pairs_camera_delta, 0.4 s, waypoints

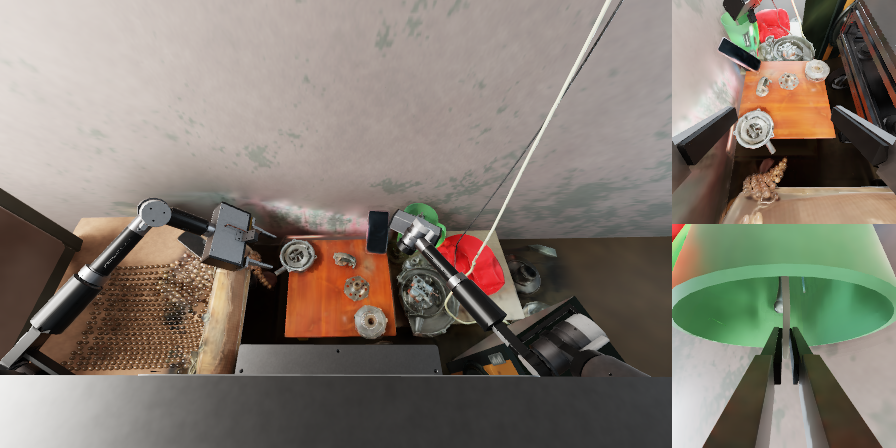R 295 -22 1017, 38 -28 88, -88 -42 24, 5. L -183 74 791, 71 36 60, 1 86 -52, 82. Base. Camera 978, -1 -52 -85

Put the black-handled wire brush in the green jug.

R: position x=+1 y=+9 z=+15 rotation rx=+0.0 ry=+0.0 rz=+0.0 grip=+14 | L: rotation rx=-0.1 ry=-0.1 rz=+0.0 | base forward=+0 left=+0 turn_left=+0.0
